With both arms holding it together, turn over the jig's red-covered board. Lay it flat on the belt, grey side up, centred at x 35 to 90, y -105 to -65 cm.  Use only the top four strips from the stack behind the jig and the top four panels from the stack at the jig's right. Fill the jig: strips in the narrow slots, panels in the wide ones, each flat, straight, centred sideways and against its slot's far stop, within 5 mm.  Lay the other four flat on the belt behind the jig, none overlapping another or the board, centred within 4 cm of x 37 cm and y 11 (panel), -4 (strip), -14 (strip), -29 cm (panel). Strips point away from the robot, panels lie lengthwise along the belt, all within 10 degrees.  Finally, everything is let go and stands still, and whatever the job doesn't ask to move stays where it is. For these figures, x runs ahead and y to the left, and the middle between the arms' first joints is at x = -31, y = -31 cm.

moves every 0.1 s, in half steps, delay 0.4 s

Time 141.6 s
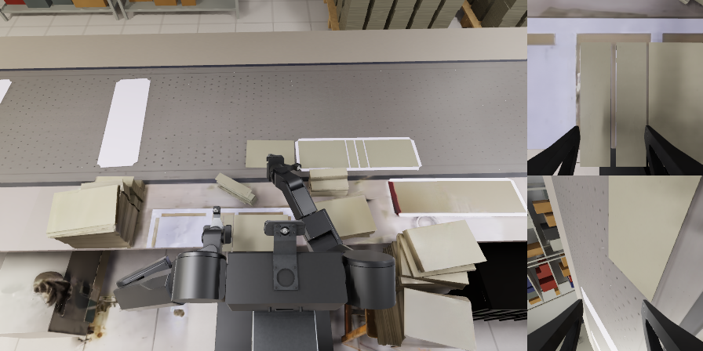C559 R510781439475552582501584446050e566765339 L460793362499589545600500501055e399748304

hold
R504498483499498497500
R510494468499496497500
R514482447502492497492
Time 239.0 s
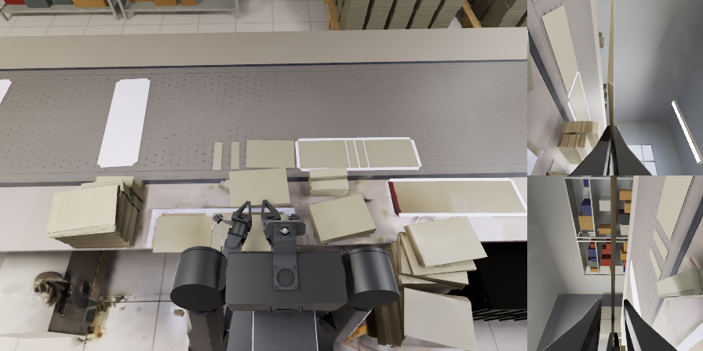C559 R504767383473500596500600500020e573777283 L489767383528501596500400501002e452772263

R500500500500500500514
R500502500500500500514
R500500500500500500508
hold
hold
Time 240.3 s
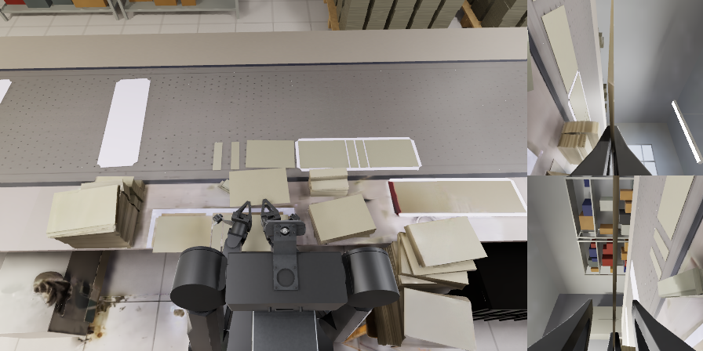C559 R504767383473499596499600501034e573777283 L489767383528501596500400501002e452772263

R504488493 L424498534494502501499
R502492494 L429494530496500502499
R502492494 L428496531496500502499
R502494494 L431498531493502500499
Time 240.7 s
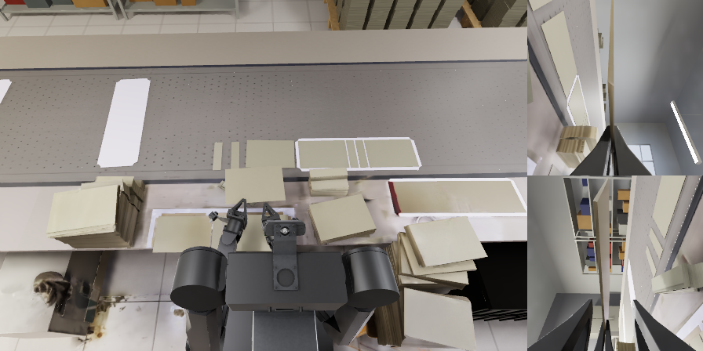C559 R505769379472500596501600500034e576777281 L483767386529501596499400502002e449772266

R503492495 L420498533493500503499
R502496497 L445494521
R502498497499498497500 L447498522496500502499
R501502496497496493500 L443504524493504500499
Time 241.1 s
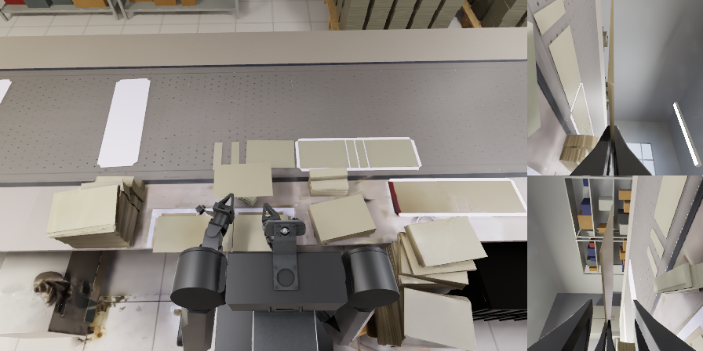C559 R505768379472500596500600500034e576777281 L471766391531505595499400506002e441772270

R499500494498496492500 L418498536493500503499
R497498498 L439496526e476494522
R495496497499496490508 L449500526494498501499
R496500495495492482508 L447508529491500499499
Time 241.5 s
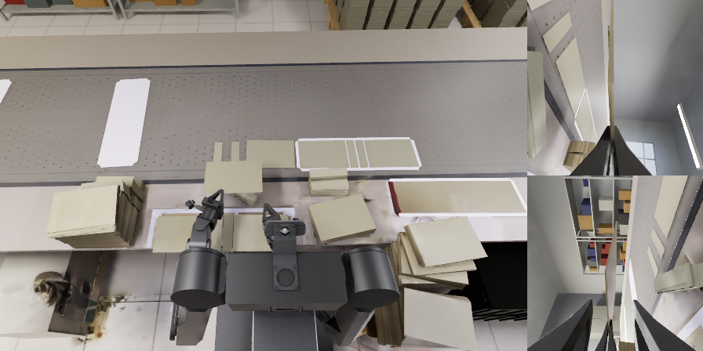C559 R506768379472501596501600500034e576777281 L461766396533509594499401510002e434771275

R496496492496490481505 L426504542493500500499
R498488499501494488500 L442498529
R496488499501494488506 L448506530493496500499
R496492499498490482506 L452514535489498498499
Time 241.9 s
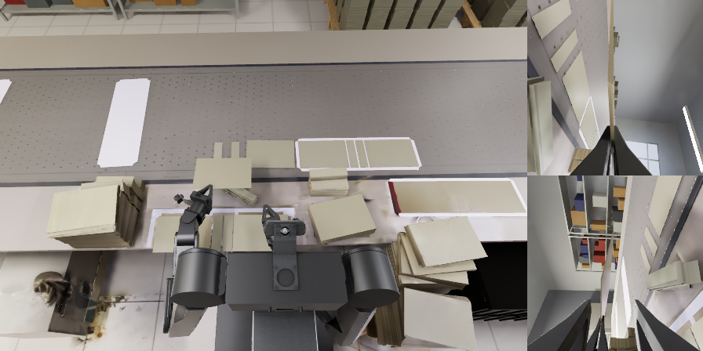C559 R505769378471504596506600497037e577777281 L452766400534513593500401514002e428769279

R494490498497488479500 L432510551490498501499
R498484503502494487500 L445500535494496501499
R496484502501494488506 L447506532493496500499e488492533
R496494499496492481506 L449516533489498498499e489492538
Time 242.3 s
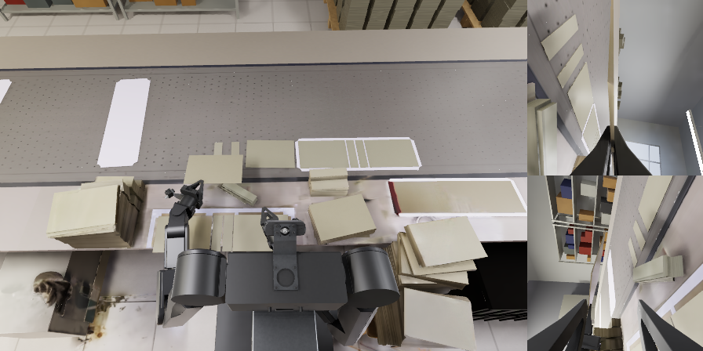C559 R504771375466514593519598492044e579776282 L441767407534518592500402519002e422767286

R494488498497490479500 L430512550488494499499
R495482504503492488500 L443502534493496503499
R494486501501492488506 L444506533493496503499
R497498498496492481506 L447520536490498501499
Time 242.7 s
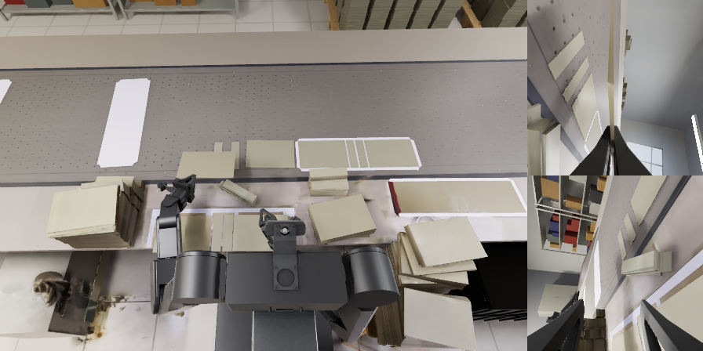C559 R504771373463521590530595490048e580777285 L434768413535522591500403523002e418765293

R494490498497490479500 L435520550487496501499
R495484504501492488500 L453512534491498503499
R495484504502492487507 L462520535492498502499
R497496498498492482507 L465536541487500501499
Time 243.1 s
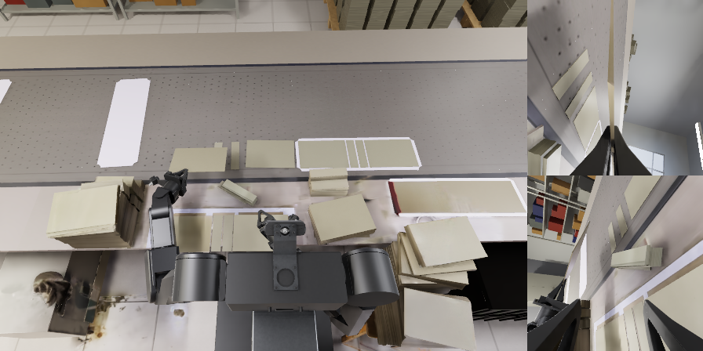C559 R503772371461531587544589488055e581777290 L423770421534527590499404529002e414761302

R491490499499488480500 L453542555486498500499
R495488504501492488500 L460520538492496502499
R497486505502494487506 L460528534490496501499
R498496499496492481506 L466542540487500501499
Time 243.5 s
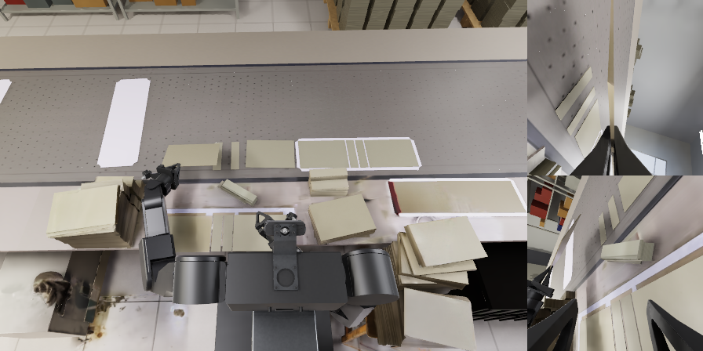C559 R502772370460539583555583487061e581777296 L415772429533532589499406535002e411757311

R491490499497488479500 L458548556483498500499
R494484506503494488500 L468526537490496501499
R490488501500490483506 L471536529490496501499e508478549
R493498493493486471506 L474556528490498501499
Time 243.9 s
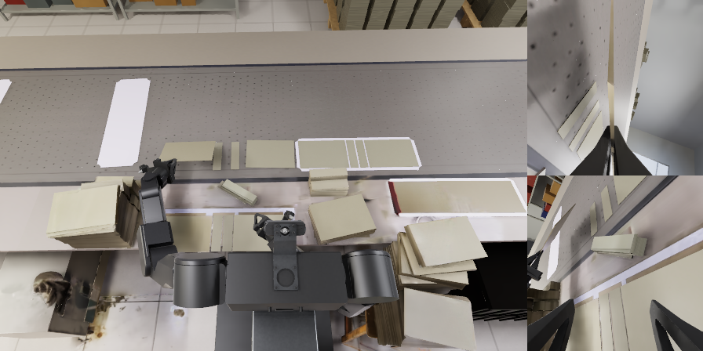C559 R501773368461546580564576487065e581776303 L409775437532536588498408538002e409753319

R483484500497482469510e461474597 L483560532492496494499
R483480500498484470507e446490548 L510556524494500494499
R470502480488482471510 L523562506491502496514
R472526474484482463506 L519562496488502497505
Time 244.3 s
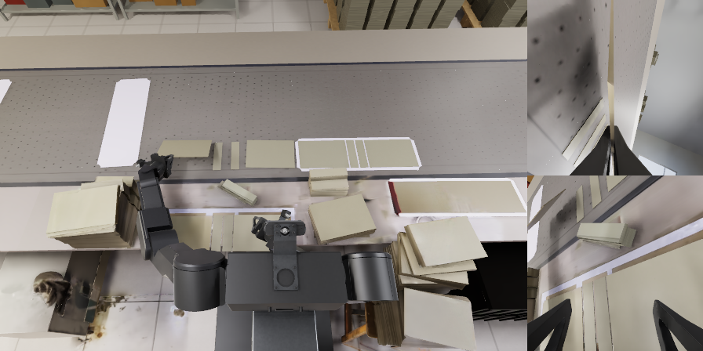C559 R501775366463556574575565487070e580774313 L404780445532542585501410544002e409747331

R478528486487486462509e460508488 L517548492491502499500
R482518502491490467506 L516542491491500499500
R490514501490500483500 L519546489491502499513
R493514496490504493500e471520439 L521556487487504498512
